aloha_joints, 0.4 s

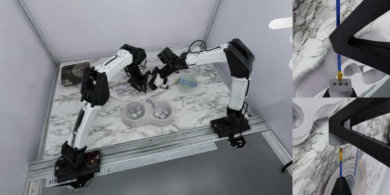R joints 41 109 73 -17 -24 -96, 321 -36 100, 16 67 -72, 52 56 64, 1. L joints -46 139 133 -85 24 -4, 273 17 101, -30 -26 -92, -60 -69 40, 23. Camera -263 151 768, 58 -16 -80, -27 -96 0
[-0.798, 2.434, 2.318, -1.487, 0.423, -0.068, 0.24, 0.708, 1.905, 1.279, -0.290, -0.427, -1.667, 0.02]

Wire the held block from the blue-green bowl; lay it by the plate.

[-0.798, 2.434, 2.318, -1.487, 0.423, -0.068, 0.11, 0.720, 1.903, 1.276, -0.288, -0.425, -1.665, 0.00]
